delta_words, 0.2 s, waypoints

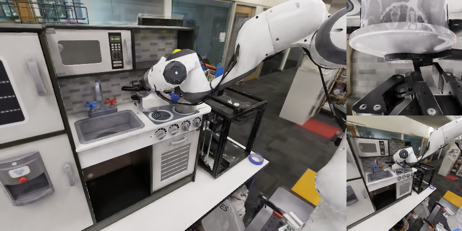R -128 277 783, -42 41 81, -89 0 -46, 23. Camera 931, 3 49 87, 100 -5 0

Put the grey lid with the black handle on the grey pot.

R left 5 down 7 away 7 tipaway 0 close 22
